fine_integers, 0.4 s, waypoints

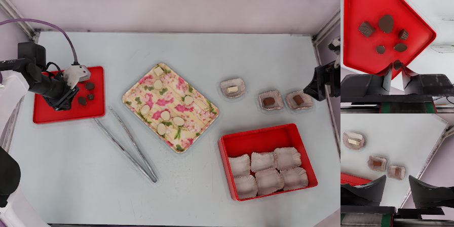R 487 -453 119, 57 28 -77, 44 -90 0, 70. L 437 362 42, 18 -20 -96, -74 -67 0, 24. Camera 161 0 750, 33 1 -94, 2 -100 0
48697,-45329,11886,-27467,-6396,-9900,6982,43728,36193,4232,27481,-12162,3712,2425

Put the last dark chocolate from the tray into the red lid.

48689,-45330,11876,-27442,-6331,-9911,6964,43958,35852,2985,27504,-12197,3775,1400
